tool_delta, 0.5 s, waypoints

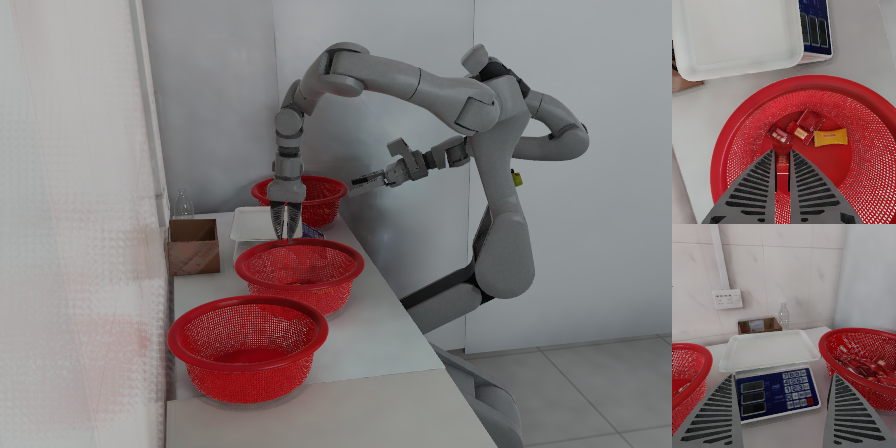R 53 646 2102, -92 38 10, 11 1 99, 119. L -141 698 1809, -7 100 4, 100 7 -6, 16. Camera 868, 0 34 94, 100 0 0

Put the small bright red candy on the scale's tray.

L652469512508503544496
